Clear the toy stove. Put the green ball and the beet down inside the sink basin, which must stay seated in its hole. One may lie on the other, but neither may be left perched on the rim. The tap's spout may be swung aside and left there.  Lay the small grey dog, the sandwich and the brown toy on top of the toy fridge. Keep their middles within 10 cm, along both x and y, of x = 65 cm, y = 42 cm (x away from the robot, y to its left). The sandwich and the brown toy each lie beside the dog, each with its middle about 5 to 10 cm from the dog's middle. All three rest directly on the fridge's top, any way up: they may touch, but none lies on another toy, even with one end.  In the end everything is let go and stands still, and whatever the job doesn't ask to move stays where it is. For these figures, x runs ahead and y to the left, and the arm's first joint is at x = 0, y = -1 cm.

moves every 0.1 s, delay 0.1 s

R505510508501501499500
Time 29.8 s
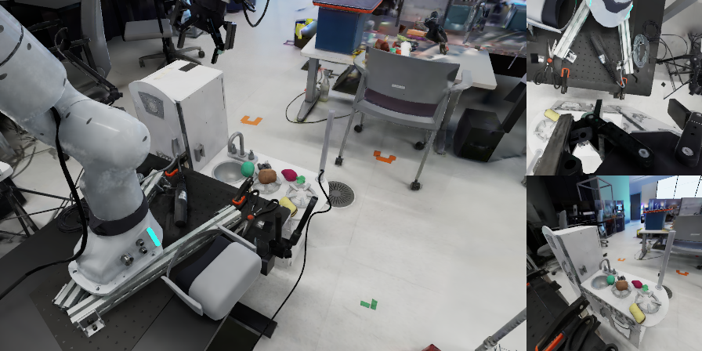C542 R455580447464592483410471533088e412503362

R510521515501502498500
R514531522502502496500
R516538526501503496500
R517540528501503495500
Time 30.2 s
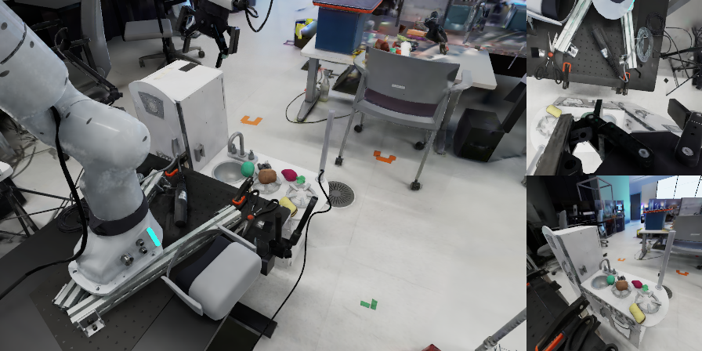C542 R458586451466593485410473533088e413502364

R517539529501503495500
R517538529501504494500
R517537529502504494500
R517537529502504494500
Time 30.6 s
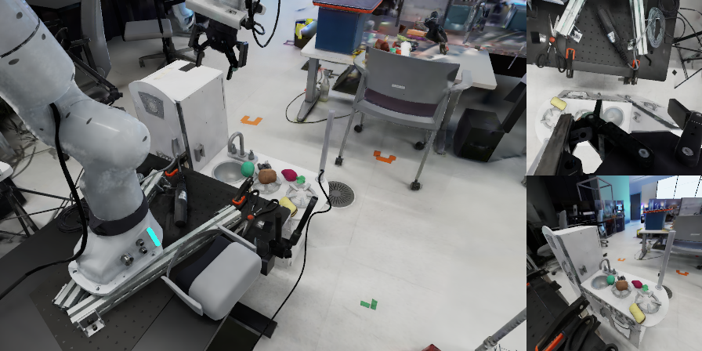C542 R464598459470595488409476535088e417501372

R516537528502504494500
R516537529501505494500
R516538529501505494500
R516538530501505494500
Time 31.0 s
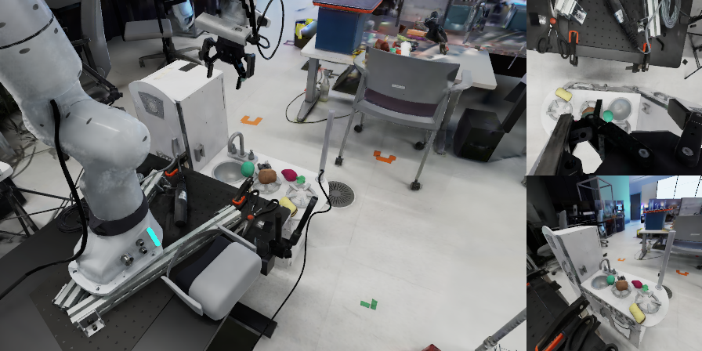C542 R469609466476597491409480538088e421502380

R516538530502504494500
R517538530502504494500
R517537531502504494500
R518537531501505495500
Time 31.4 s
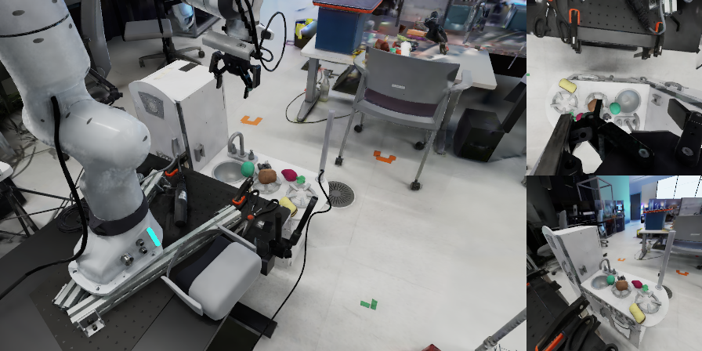C542 R474621474481598494410485540088e426503389

R518536532501505495500
R519536534501504495500
R519537535502504494500
R519537535502504494500
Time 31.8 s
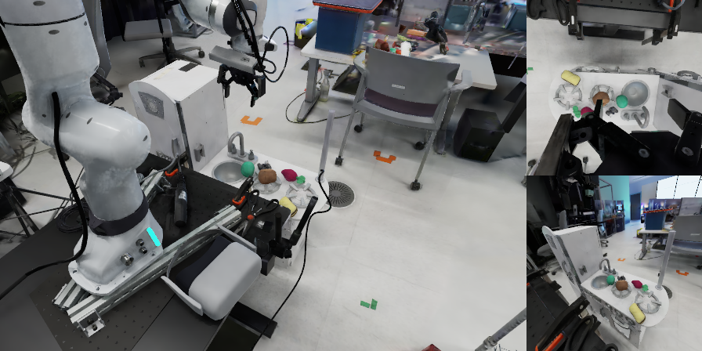C542 R479632481486599497410489543088e430506398

R519538535502505494500
R520538534502505495500
R521538534502504495500
R521538535502504494500
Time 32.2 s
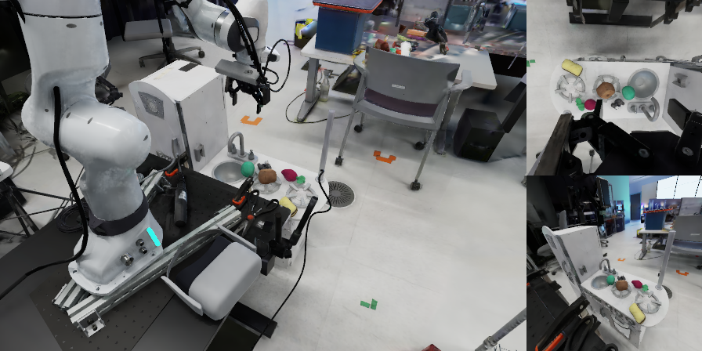C542 R484643490491600500411492546088e435510408

R520538535502504494500
R519537535501504494500
R519535533501504495500
R517527527501503495500
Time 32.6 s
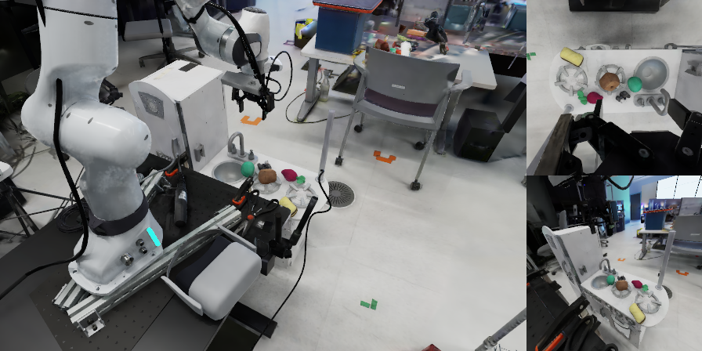C542 R489654498496600502413495548088e439517418

R516523523501503496500
R514519520501503496500
R513515518501503496500
R512513516501502496500
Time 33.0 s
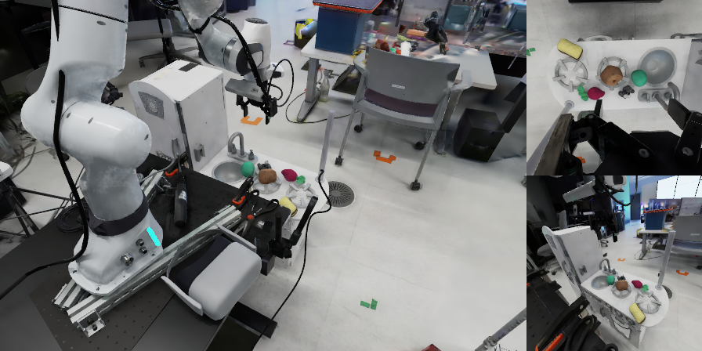C542 R492662503499600503414497550088e442522425

R510511514500502497500
R510509512500502497500
R509506510500501497500
R509505509500501497500
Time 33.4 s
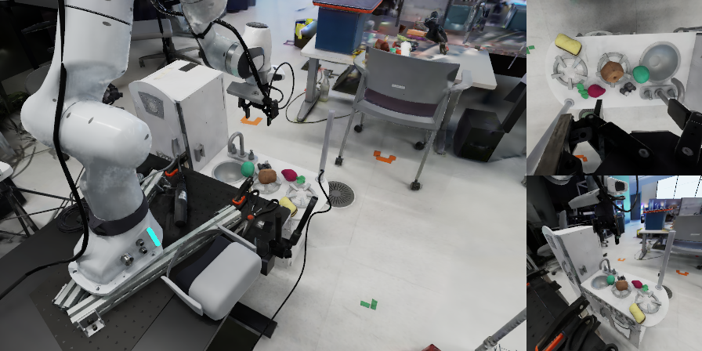C542 R494665506500600504414498551088e443525428

R508506509500501497500
R509506509500501497500
R508506508500501497500
R507504507
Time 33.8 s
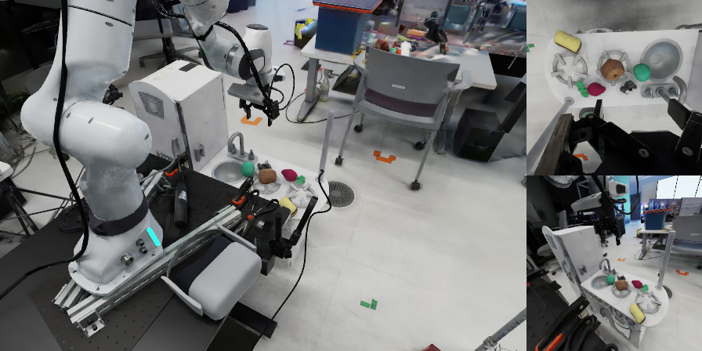C542 R495667507501600504414498551088e444527429

R506502506
R506501505
R506500504
R505500503
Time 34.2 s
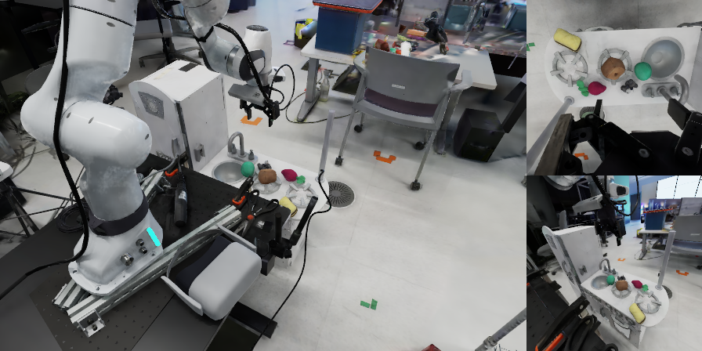C542 R495667508502600505414499552088e444528430

R503500502
hold
hold
hold
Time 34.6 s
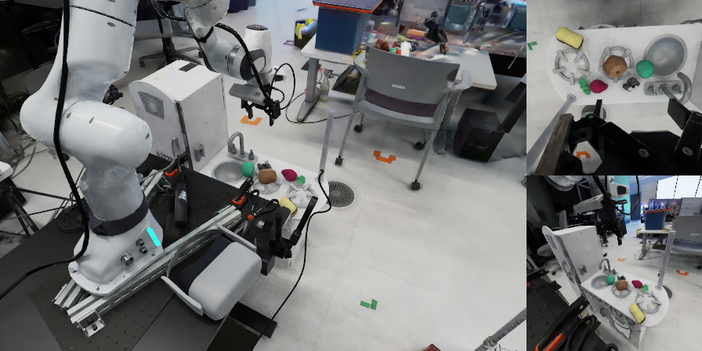C542 R496667509503600504415500552088e444528431

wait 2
R507511501500502500500
R514522502500503500500
R519530503502511501500
R521534504503518502500
R520534505505523502500
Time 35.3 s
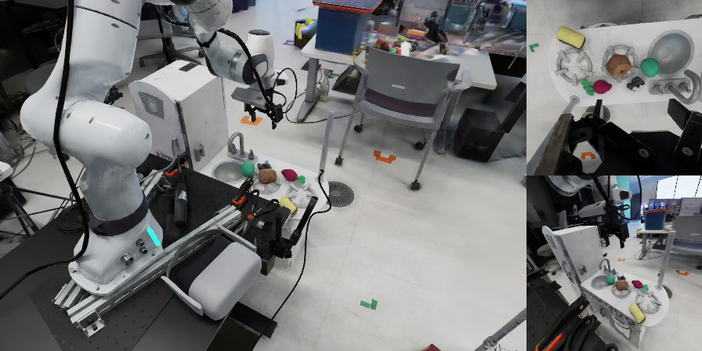C542 R500672509504600504418501557088e445532433

R519532506505526502500
R518530507506527502500
R517529507506528503500
R517529507506528503500
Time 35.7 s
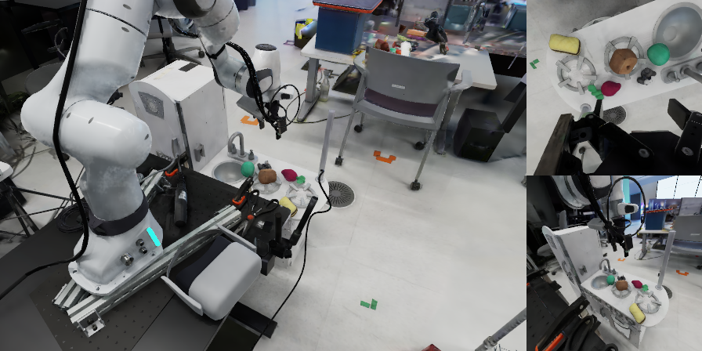C542 R506682509505600507435498576088e449539437

R518529506506528503500
R519530506506528503500
R519530506506528502500
R520530506506528502500
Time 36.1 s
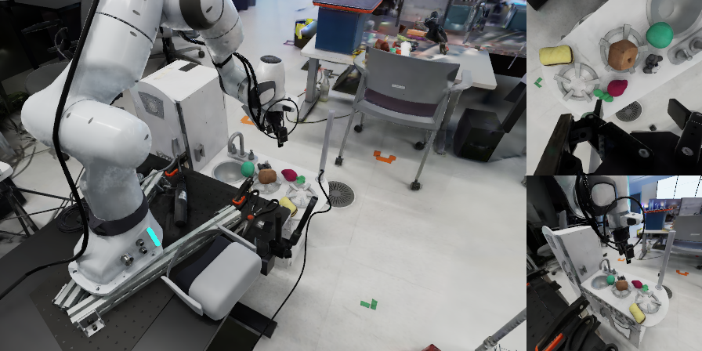C542 R511690510507599511459493591088e451546441

R519530507506529502500
R519530507506529503500
R519531507506529503500
R519531507506528502500
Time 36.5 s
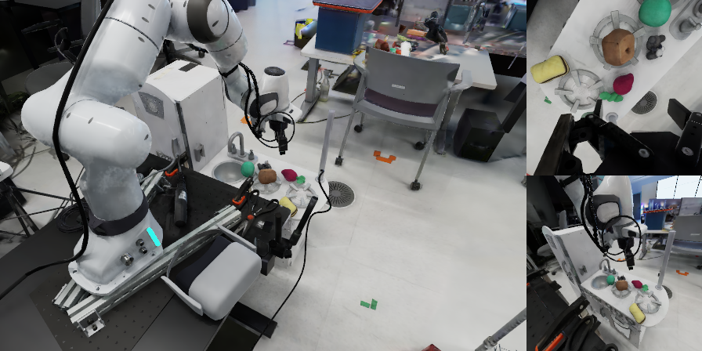C542 R516698511509599514486488598088e453554444

R519531507506528502500
R517533507506528502500
R515532507506527502500
R511525507504521501500
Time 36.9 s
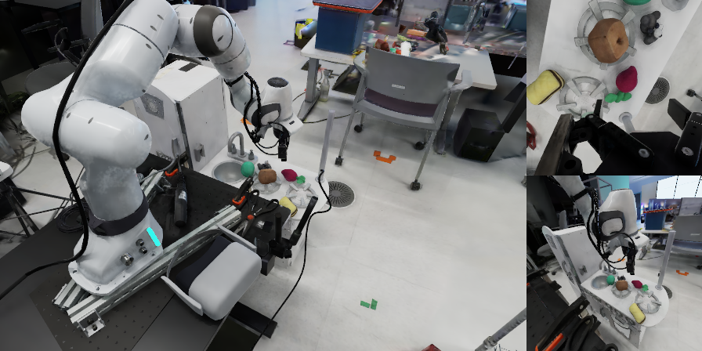C542 R521707511512598516514483598088e454563446

R509522507503515501500
R507519507503510501500
R506517506503508501500
R506515505502506501500
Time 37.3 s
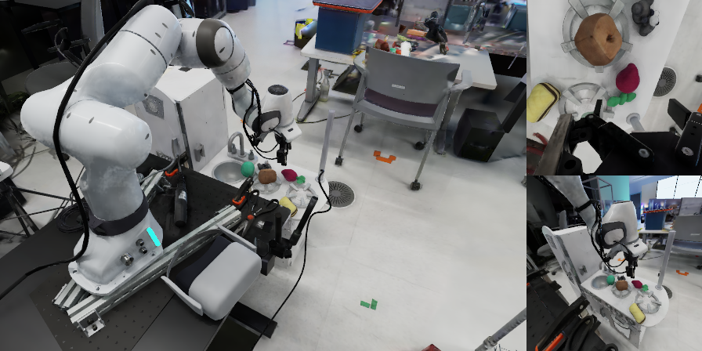C542 R523713513514598516527481594088e454571448

R505514503502505501500
R505513503502505501500
R504512503502505501500
R504511502502504501500
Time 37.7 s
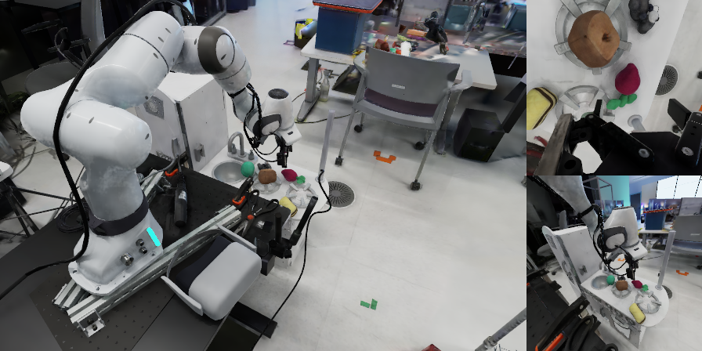C542 R524717514514598516531480593088e454575448

R504510502502503501500
R503508501501503501500
R503505501501503501500
R502504500501503501500
